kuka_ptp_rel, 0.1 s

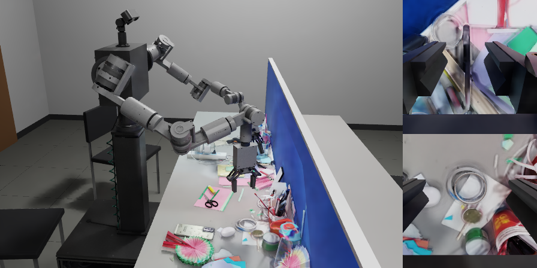R joints 150 -58 -118 -62 52 108 -90, 545 -379 160, 0 1 -100, 89 45 1, 74. L joints 41 70 -36 -64 -51 51 -7, 642 209 86, 35 -36 -86, -71 -70 1, 37. Camera 504 -1778 917, -9 93 -34, 100 10 0

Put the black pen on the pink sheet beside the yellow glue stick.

R: GRIP(74.2)
L: PTP_REL {A1 0.13, A2 1.20, A3 0.31, A4 2.61, A5 -0.18, A6 -2.09, A7 1.04}
L: GRIP(22.5)
